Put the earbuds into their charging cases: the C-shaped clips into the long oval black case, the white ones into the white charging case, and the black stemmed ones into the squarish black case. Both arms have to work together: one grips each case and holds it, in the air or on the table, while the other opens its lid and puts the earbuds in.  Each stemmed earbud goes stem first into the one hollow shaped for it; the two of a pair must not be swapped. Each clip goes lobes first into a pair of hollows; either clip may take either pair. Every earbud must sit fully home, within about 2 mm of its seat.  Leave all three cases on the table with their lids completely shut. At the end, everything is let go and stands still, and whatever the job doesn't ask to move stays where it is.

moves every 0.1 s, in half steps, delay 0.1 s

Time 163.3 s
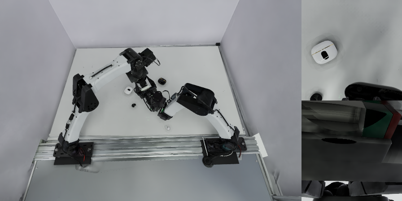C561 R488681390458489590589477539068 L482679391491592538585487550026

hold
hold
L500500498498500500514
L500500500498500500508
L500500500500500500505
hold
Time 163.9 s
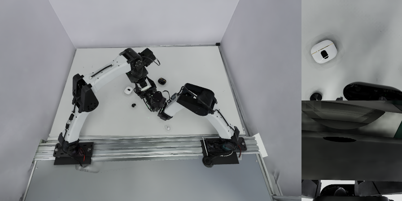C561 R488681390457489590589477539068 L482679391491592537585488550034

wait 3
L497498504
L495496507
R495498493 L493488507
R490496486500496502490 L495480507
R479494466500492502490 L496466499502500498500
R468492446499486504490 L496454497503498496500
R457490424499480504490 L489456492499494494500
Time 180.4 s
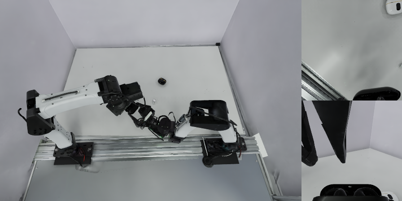C561 R483673341422489562563496578068 L466668341492595529565483574032

R522488502491492509490 L477520515454496486494
R510496502493494505490 L482522511453498480500
R504494503495496503490 L487520506451500476495
R504494503 L491522505452500472500
R505494505 L497518508455500466495
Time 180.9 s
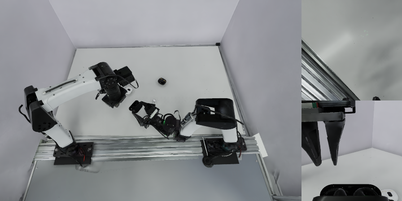C561 R485672341421489560560501580068 L460672345500600500557500582023

R505494505 L498514510457500463500
R505494505 L507510509460500457495
R504496503 L513506506463502456500
L524506500465506452495
R498506498 L533506495465508452500
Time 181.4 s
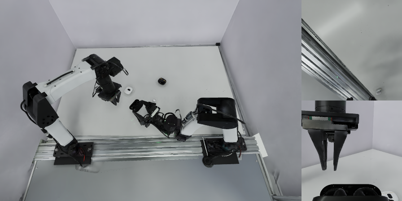C561 R485671341421488560560502580068 L458675348520595476553510584016

R498508500 L542506491465510450495
R498508500 L547506487466512448500
R500506500 L549502488466510446500
R500506500 L548496490469508442500
R500506500 L547488497471504441500
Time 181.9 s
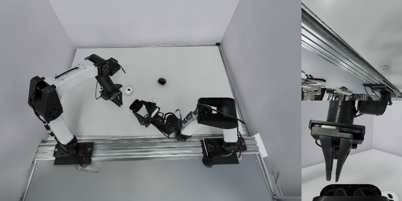C561 R485671341421488560560502580068 L464678346540580456559515580012

R500504500 L544484501473502439500
L534482503481500452500
L530480505485498455500
L529478507487496455500
L527478508487494457500
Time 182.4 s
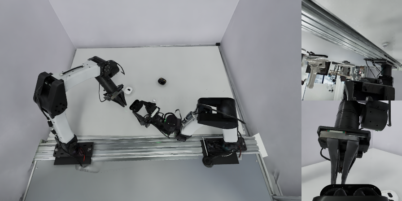C561 R485672341420489560560502580068 L469678346557562446561511578012

L524480514485494457495
L522480516487492455495
L520478515490492460493
L516478513493492467500
L513478510496494473500
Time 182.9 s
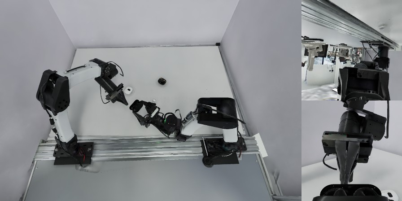C561 R485672341420489560560502580068 L471677348568547444560507580000

L509482509497496479500
L507486507499496484500
L505488507498496488500
L505486507500498488500
L503488507500498490500
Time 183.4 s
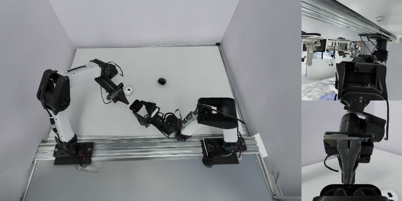C561 R485672341420489560560502580068 L472676348572542444559505580000

L501490504501498492500
L502494502
hold
hold
hold
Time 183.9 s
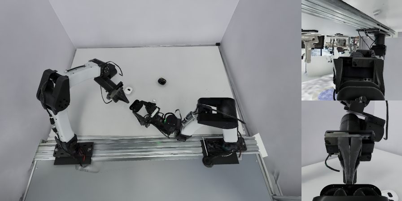C561 R485672341420489560560502580068 L472675349574539445559502581000

hold
L507504495
L515508492498500500500
L522512489
L525512486
L527512482
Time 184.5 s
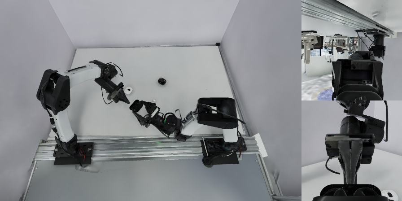C561 R485672341420489560560502580068 L474678349574539446558502581000

L527512482
L527504486
L526496490
L524488492
L519482493
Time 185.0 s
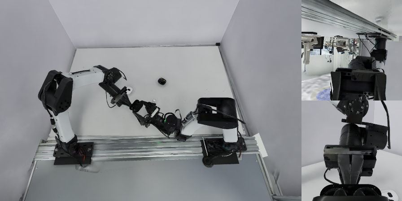C561 R485672341420489560560502580068 L477682346574539445558505581000

L517478493
L513476492
L513474492
L511472492
L509470491
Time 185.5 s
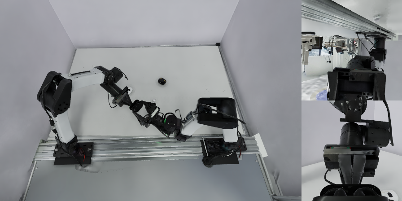C561 R485672341420489560560502580068 L479681345574539445558504581000

L509468491
L509462493
L509460495
L507456497
L506452499
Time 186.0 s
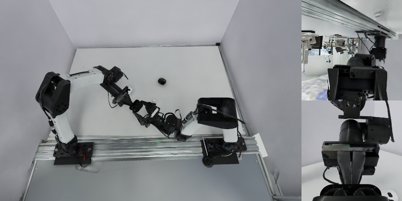C561 R485672341420489560560502580068 L479679345574539445558504581000

L507446497
L507444495
L509444491
L513444492
L516450488
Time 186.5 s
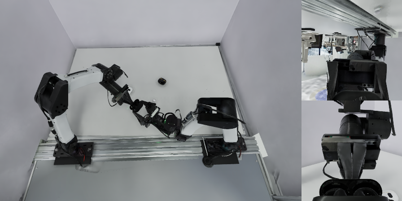C561 R485671341420489560560502580068 L480674345574539446558504582000

L516458486
L516466486
L516472490
L515474494
L513476494505500495500
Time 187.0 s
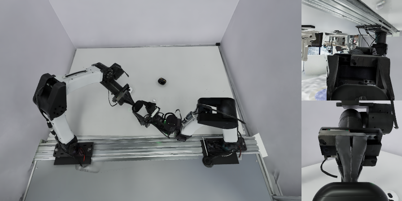C561 R485671341421489560560502580068 L481672344574539445558506582000

L506470499505500495500
L499464504505500495500
R498504500 L495456505505502495500
L491448505505502495500
R498504500 L491440509505502495500
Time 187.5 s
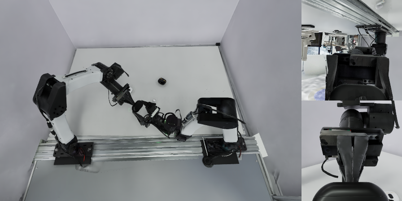C561 R485671341420488559559502580068 L481671344574540445558505582000

R498506500 L489442506
L489454502
L492468501
L496478497
L498480500
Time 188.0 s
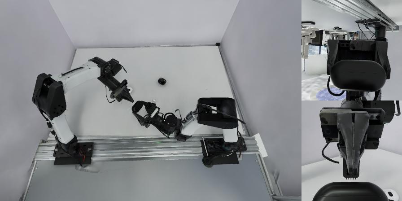C561 R485672341420490559559501580068 L479666345574539445558504581000

L502480502
L502480502
L502482502
L500490500
L498494500
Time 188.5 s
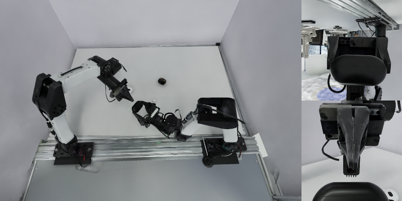C561 R485672341420490559559501580068 L480664345574539445558503581000

R500496502 L500494500
R500496502 L500496500
hold
hold
hold
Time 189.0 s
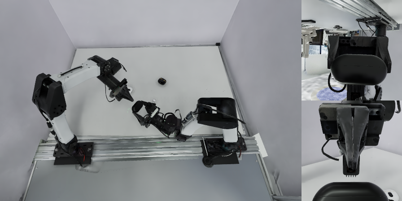C561 R485672341420489559559502580068 L480664345574539445558503581000

hold
hold
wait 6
R492502501 L492498509500496500500
R484506501498500498490 L488494514500494500500
R459518506495498493490 L468484533500484500500
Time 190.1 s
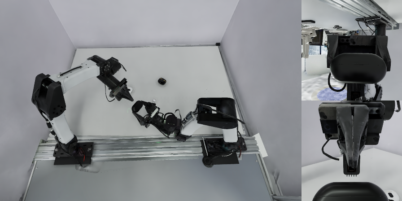C561 R484672341420489559559502580068 L479663346575539446558502582000

R440528507494498487490 L452474547502478498500
R424544508491496480490 L437466553502472498500
R420560507488496474490 L431464552500470500500
R422568508486494471490 L432466544498472502500
R420574505485494469490 L438472533496476501500
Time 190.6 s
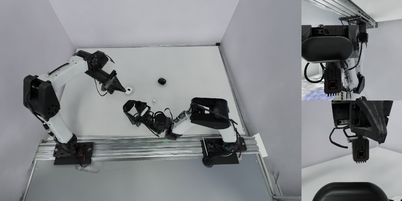C561 R471674343420494559559502581068 L468657357584539463541497591000

R418576505483494467490 L445476528494478501500
R422576506483494467490 L452478523496480501500
R422578504481494465490 L463480514498486502500
R425582502481494465490 L472484508498490502500
R431580501481494465490 L479490503496494501500
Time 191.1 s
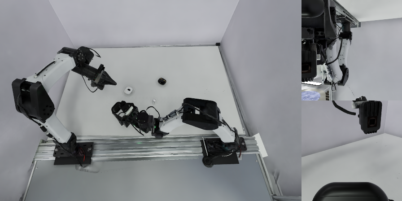C561 R455682345419508558558501581068 L458653363589539475529497596000

R433586501480494462490 L488494500
R435590500478494460490 L492496499
R447580500479494464490 L498496498
R452586498478496462490 L500496498
R456590499476496460490 L500496498
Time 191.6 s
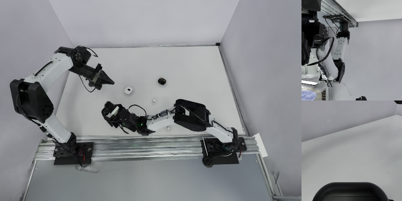C561 R441692346420525555557500582068 L457653363589539476527499596000

R468574499479498466490 L500496498
R478578498479498464490
R492580499481500465490
R492570499482500471490
R498568498486500473490
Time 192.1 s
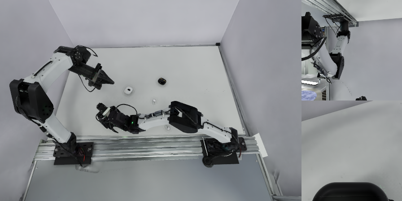C561 R433702346425541552557500582068 L457652363589539475527499596000

R506564499487500478490
R504556499489500480490
R504544501490500484490
R504536501492500489490
R506532501493500491490
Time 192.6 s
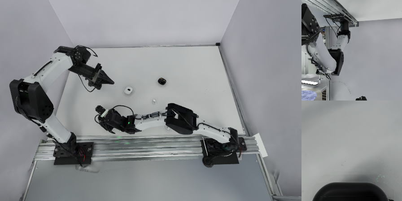C561 R432710345429550550557498582068 L457652363589539475527499596000

R508530501495500493490
R506528503495500493490
R506524503497500495490
R506520503
R506514503
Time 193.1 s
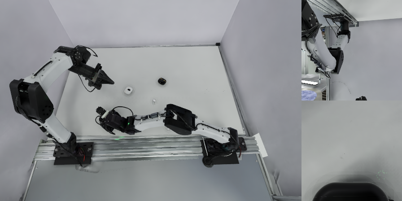C561 R433714345430551550557498582068 L457652363589539475527499596000

R504510503
R504508503
R504508503
R504508503
R504508503
R504508503
R504508503
R504508503
R503506505
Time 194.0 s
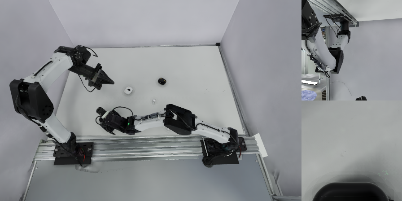C561 R433714345430552549556499583068 L457652363589539475527499596000

R503504505
R503504505
R504502503
hold
hold
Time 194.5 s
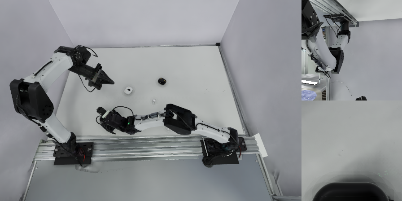C561 R433715346430552549557499582068 L457652363589539475527499596000

hold
R500500498500500498519
R500500498500500498519
R500500498500500498516
hold
hold
